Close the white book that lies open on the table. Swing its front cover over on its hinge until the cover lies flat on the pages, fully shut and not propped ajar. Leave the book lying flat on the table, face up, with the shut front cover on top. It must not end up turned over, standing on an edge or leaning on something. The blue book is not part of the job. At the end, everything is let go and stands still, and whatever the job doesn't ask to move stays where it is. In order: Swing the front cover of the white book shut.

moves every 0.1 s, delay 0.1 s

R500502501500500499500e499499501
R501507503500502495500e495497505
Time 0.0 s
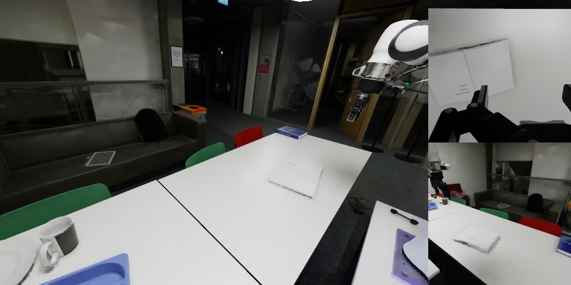C523 R641548426484599501429490430085e702478315

R503514506500504490500e489493511
R505523510500506483500e481488519
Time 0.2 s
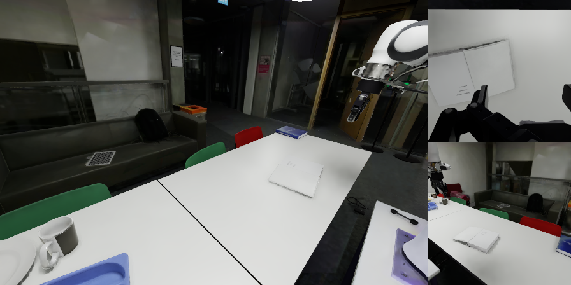C523 R641549426486599501429490431085e702478316

R505530515501507477500e473485528
R505537520502508472500e466482536
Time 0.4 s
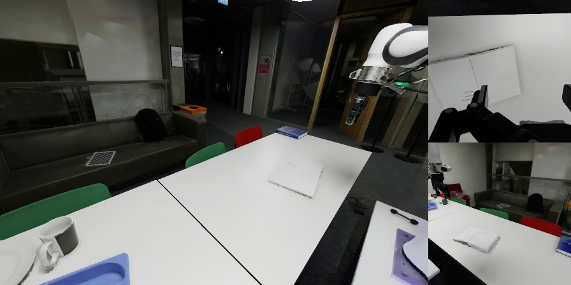C523 R643553427496600501426498433085e699476319

R503541525504509469500e458481544
R500544528507508467500e452483551
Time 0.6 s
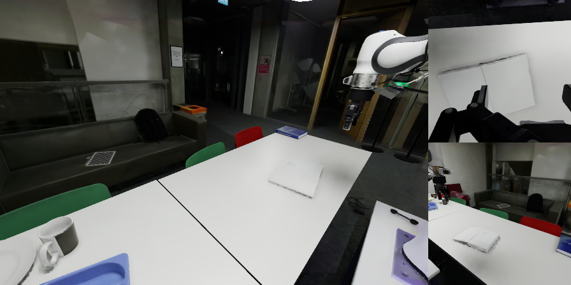C523 R644559429511599502423510436085e694473323

R496545532510506465500e447485556
R490547534513504465500e442490561
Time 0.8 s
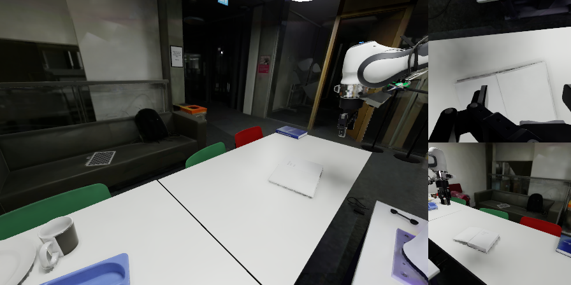C523 R645566432529596505424526440085e687471330

R483549535515501467500e438495564
R476553534517498470500e435502566
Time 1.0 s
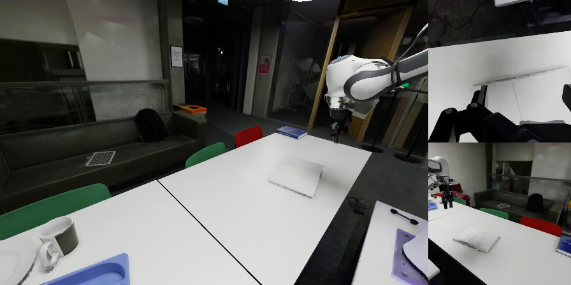C523 R644574435545588511430543443085e680470337

R469557532519495473500e434508566
R461561528520491477500e435515564
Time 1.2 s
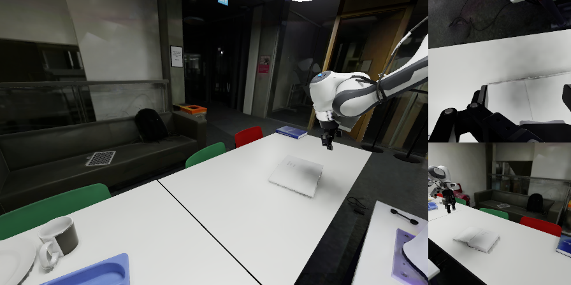C523 R642580438555582518437555445085e673470344

R455565523519488482500e437522562
R450569517518486488500e439527558
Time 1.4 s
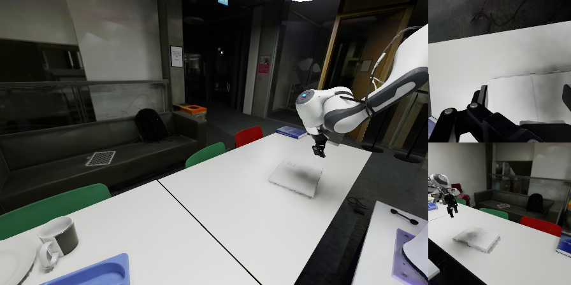C523 R635591441565570531450570449085e662472354

R447571509516485493500e443531553
R446571502514484497500e448534548
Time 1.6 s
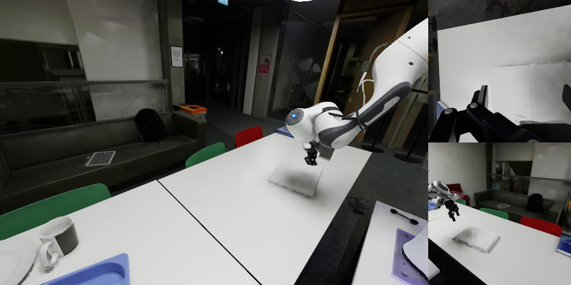C523 R628602442565563542458576451085e654476362

R447569495512485500500e453535542
R449565490510486503500e458535537
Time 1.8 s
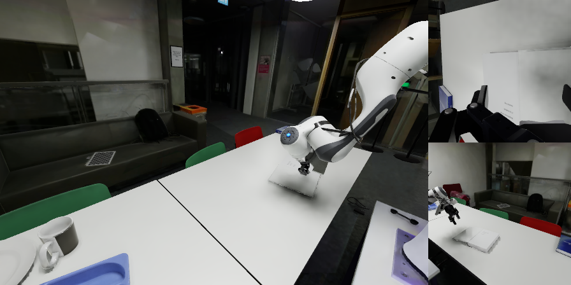C523 R621613440562559552463580452085e647481368

R454559487507487505500e465533531
R460550487505489506500e471529525
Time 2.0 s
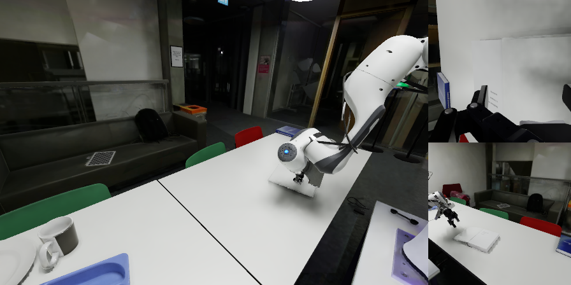C523 R616620438558558557465581453085e642484372

R468539489504492505500e478523518
R476525494503494504500e485517512
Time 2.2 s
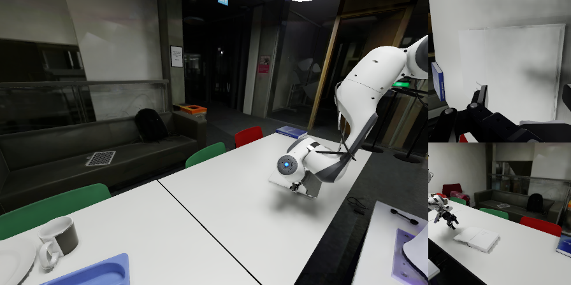C523 R611629434552559562466581452085e637489376

R484513499502497503500e491510507
R489505503502498502500
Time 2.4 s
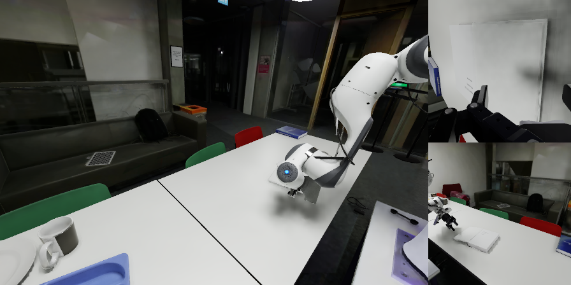C523 R608632433551559563466581452085e636491377

R492500505
R493499505
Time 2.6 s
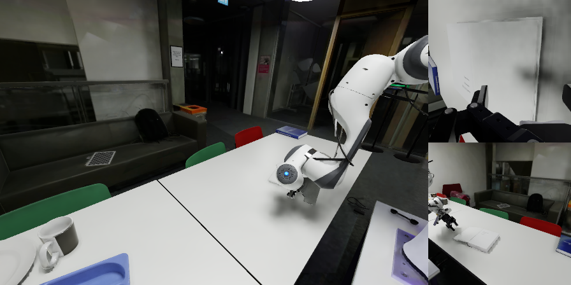C523 R608633433550559563465581452085e635491377

R494499504
R495499504
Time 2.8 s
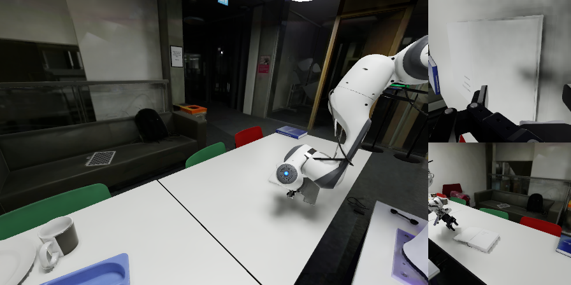C523 R608632434550559563465581452085e635491377

R496500503
R497500501
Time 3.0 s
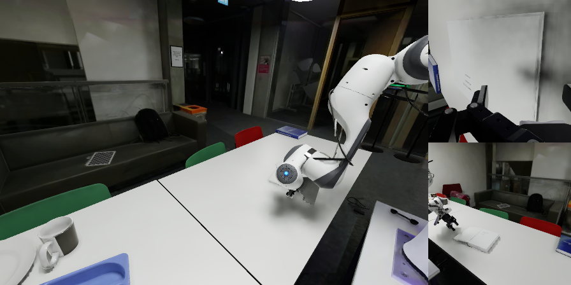C523 R607632434549559564465581453085e635491377

R498500500
hold
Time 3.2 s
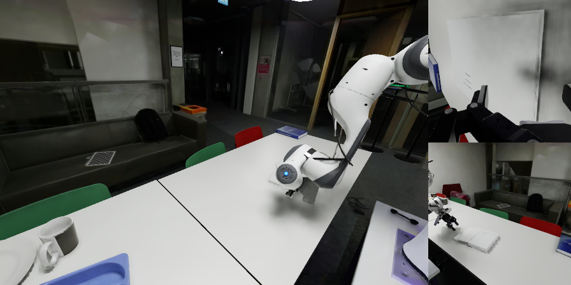C523 R607632434549559564465581453085e635492377

hold
hold
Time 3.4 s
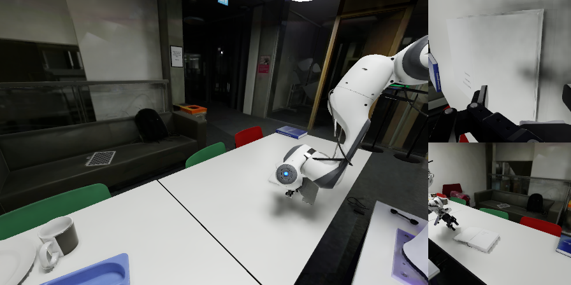C523 R606632434549559564465581453085e635492377

hold
hold
R501503501500500500461
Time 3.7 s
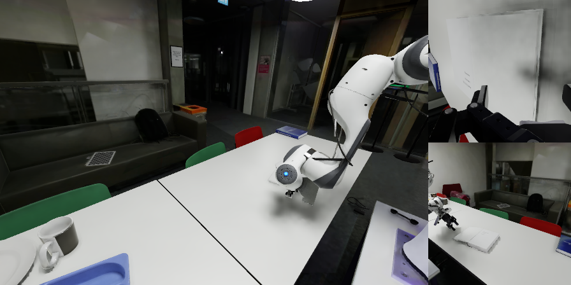C523 R606632434549559564465581453085e635492377

R501506501500500500461
R502509502500500500463
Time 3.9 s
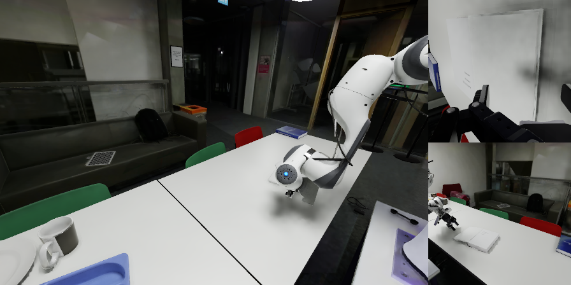C523 R606633434549559564465581453077e635492378

R502510502500500500473
R502511503500500500482
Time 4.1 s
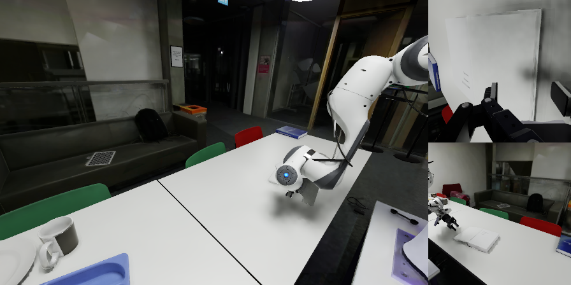C523 R606634434549559565465581453054e634493378

R502511504500500500491
R502511504
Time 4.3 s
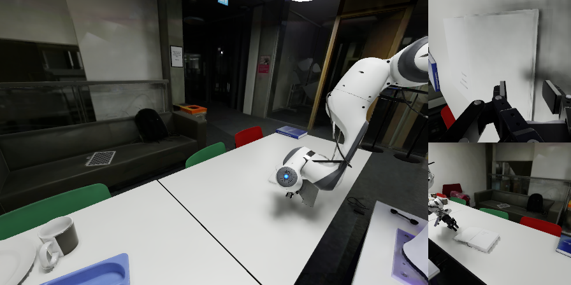C523 R607635434548559565465581453045e634494379

R502511504
R502511504
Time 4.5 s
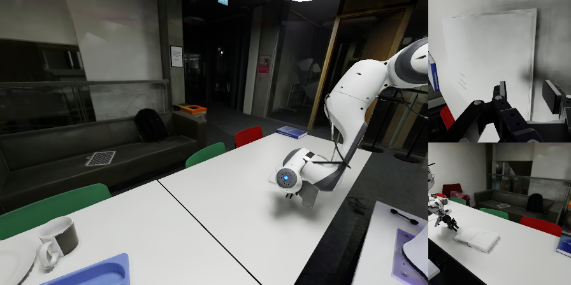C523 R607636434548559565465581453045e633494380

R502511503
R502510503
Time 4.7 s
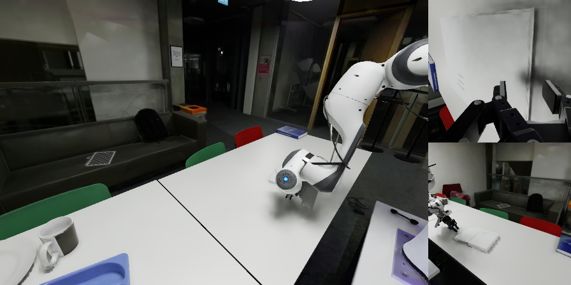C523 R607638435549559565465581453045e633495380

R501510503
R501510502
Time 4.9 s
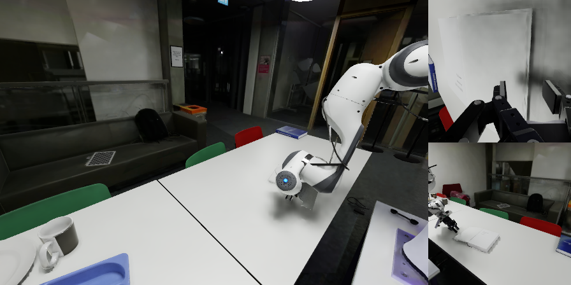C523 R607639435549559565465581453045e632496381

R501511502
R500511502
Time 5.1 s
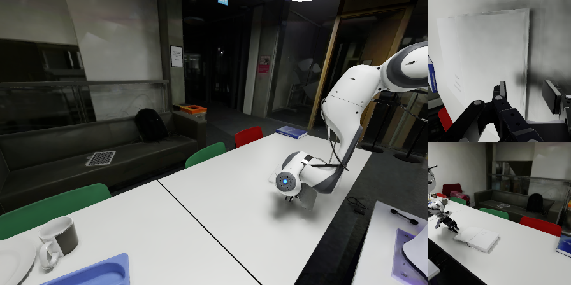C523 R607641435549559565465581453045e632497382

R500512502
R500512502
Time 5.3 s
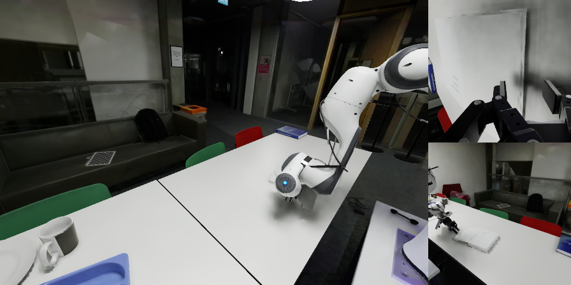C523 R607642435549558565465581453045e631498382

R500514501
R500500500
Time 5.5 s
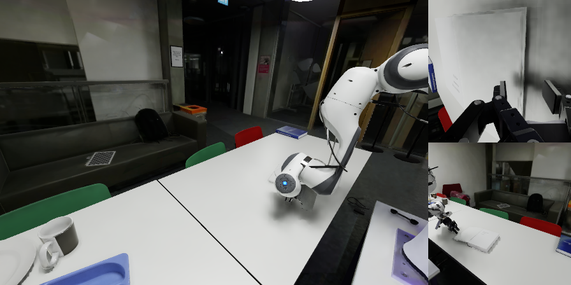C523 R607642435549558565466581453045e631498382

R500500500500500500500
hold
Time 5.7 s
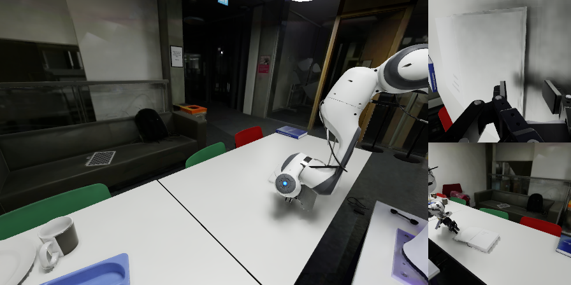C523 R607642435548558565466581453045e631498382

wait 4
R505501505
R509501508
R512501512499500501500
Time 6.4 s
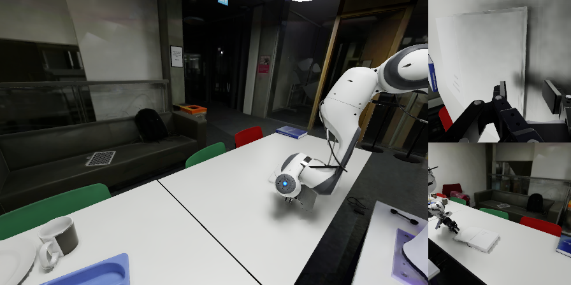C523 R608642436549558566466582454045e631498382

R514501513
R515501512
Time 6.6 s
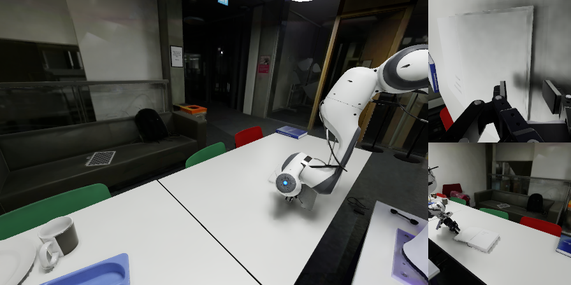C523 R609641438549557566466582454045e631498382

R517502512
R517502512
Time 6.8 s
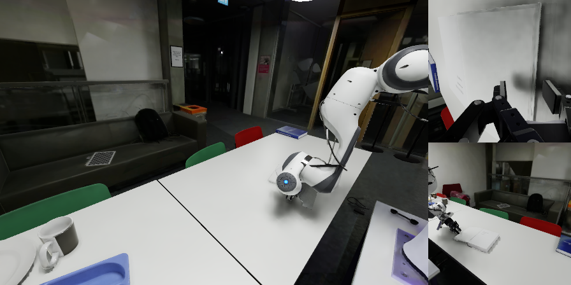C523 R610641440549557566466582454045e631498383

R518502511
R515494506494500505500
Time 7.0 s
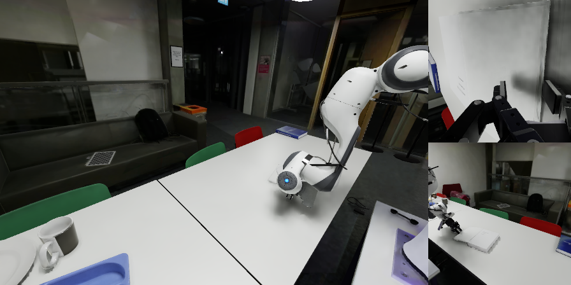C523 R611642442548557566465582454045e632498383

R514487503492501509500
R514474503488501514500
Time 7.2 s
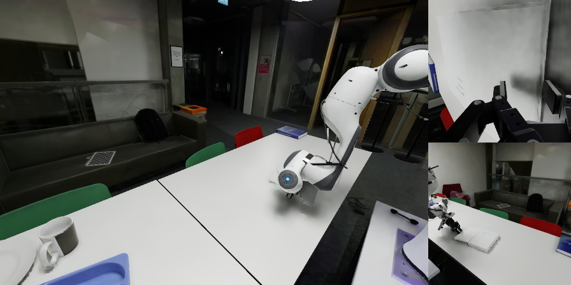C523 R611642442547559565463580453045e634497384

R514461503486501517500
R516444505485500519493
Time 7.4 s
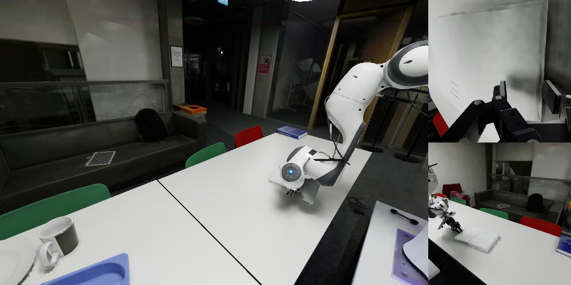C523 R611641443543567561456574449045e638494383

R519433506485501520493
R526426511486501521492
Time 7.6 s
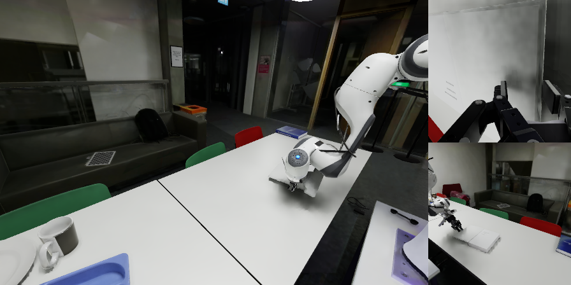C523 R611634444532579553447561442038e647486379

R531424514486501520500
R538427521486500520495
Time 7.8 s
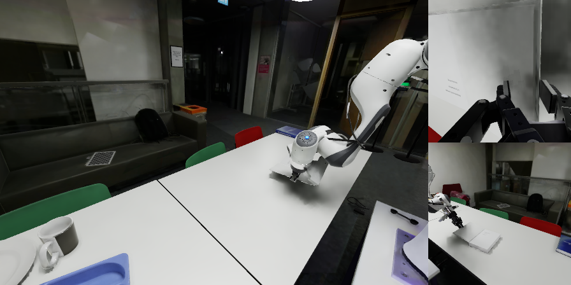C523 R613624447523586546439549438035e656480373

R539435523487500519500
R533452517491499514500
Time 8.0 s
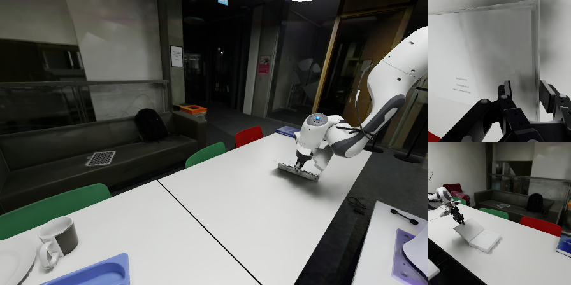C523 R616617451516590540435540436034e661476368

R530464515492498512500
R523476509494498510500
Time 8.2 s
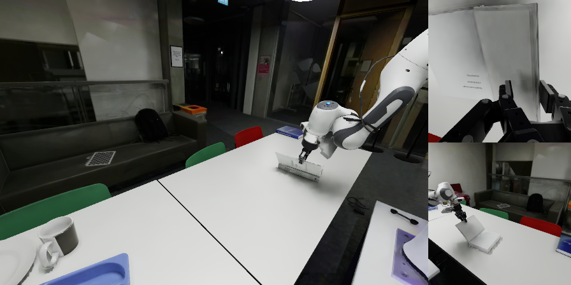C523 R621608456508593535431530434033e665474363

R523477513492497511500
R521480513494497510500
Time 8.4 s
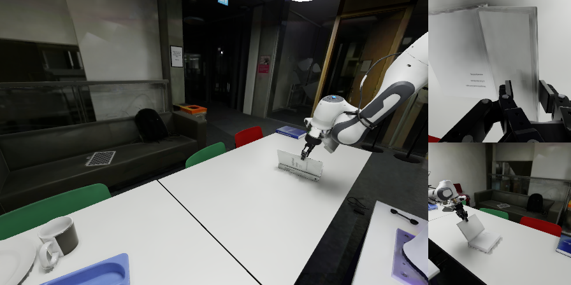C523 R624606459502595531430523433033e667473361

R525480519492497511500
R528480526492497513500
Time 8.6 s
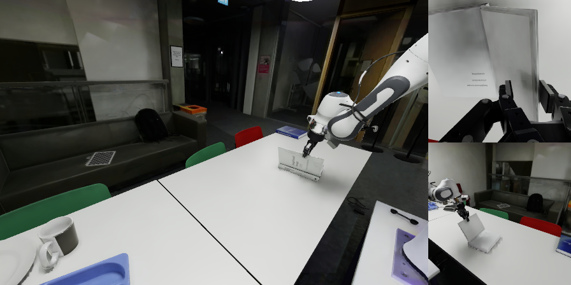C523 R626604460498596528429518432033e667473361

R528481528491497513500
R529486532490496513500
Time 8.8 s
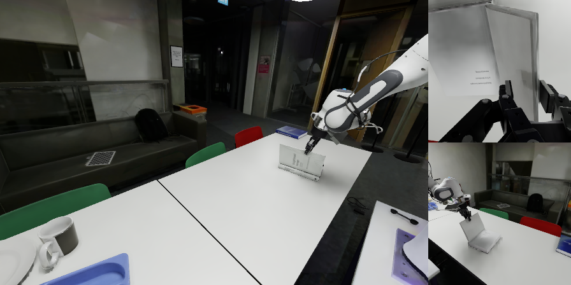C523 R629601465491597524428511431033e668473361

R527492534489495514500
R526498537488494515500
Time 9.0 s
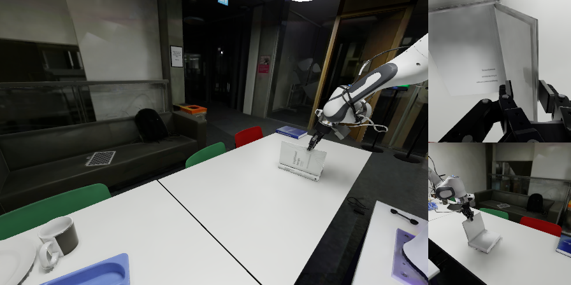C523 R634598469485597520428503431033e669473362

R525507540488494515500
R523514542489494516500
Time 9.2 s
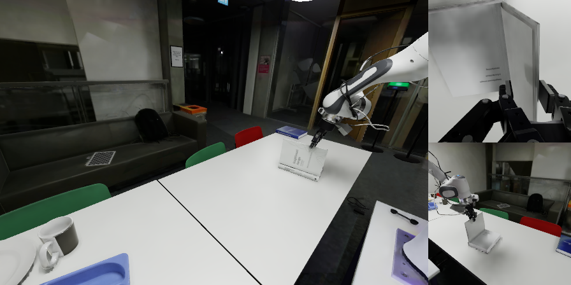C523 R639598474478597514429494430033e670474366

R522519543489495516500
R513516533492496513500
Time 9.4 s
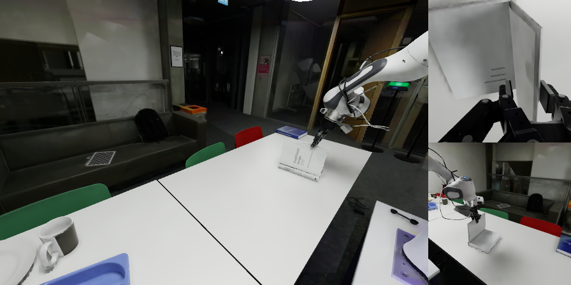C523 R644599479472596508431486429033e671476372

R511519531492496513500
R510522530492495514500
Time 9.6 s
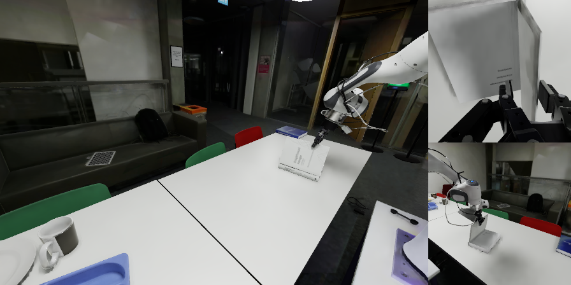C523 R647602484467594504433479429033e673480379

R512525533491495515500
R510520527493496513500
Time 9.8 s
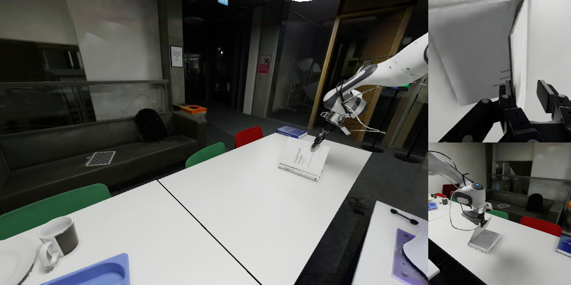C523 R650606488461592498435471429033e674484387

R510525527494497513500
R507529525493496514500
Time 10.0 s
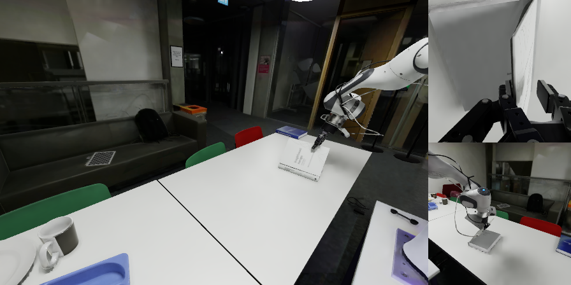C523 R652610491459591495437468430033e676488391

R506529524493496515500
R506534525493496515500
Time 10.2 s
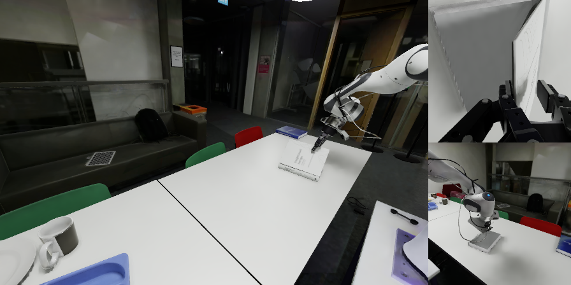C523 R655615493454588490440461430033e678494398

R506537525493496516500
R502528521495497514500
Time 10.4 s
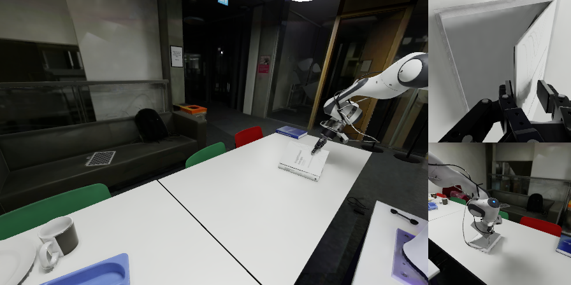C523 R657621496451586486442455431033e681500404

R500525521496497514506
R500523520496497514505
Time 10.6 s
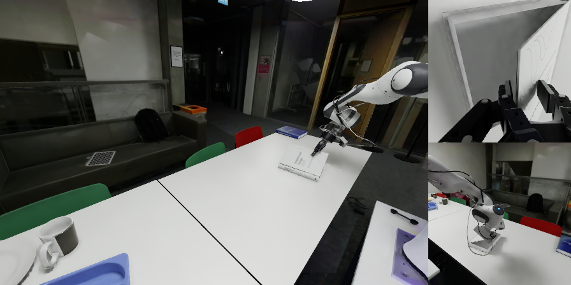C523 R658625497448584483445451432034e683505407

R501525521498498511500
R502523521499498510500
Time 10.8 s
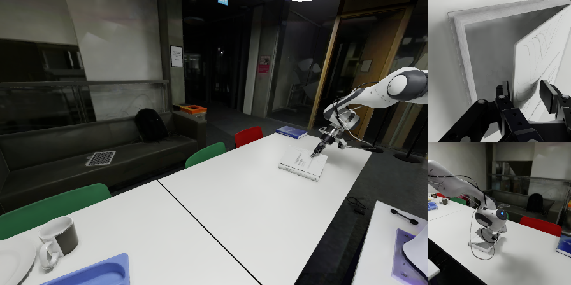C523 R659630499445581480447447433039e685512411

R504514522500499508500
R506511525502499506500
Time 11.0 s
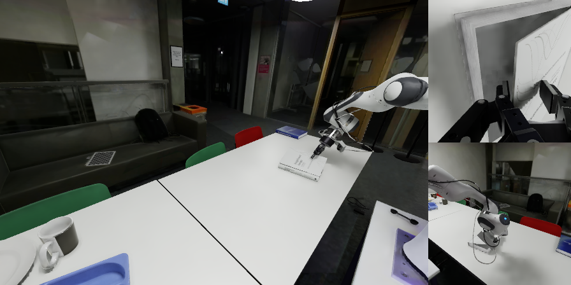C523 R659632500442579477449444434039e686516413

R512505532504500504500
R518499538505500502500
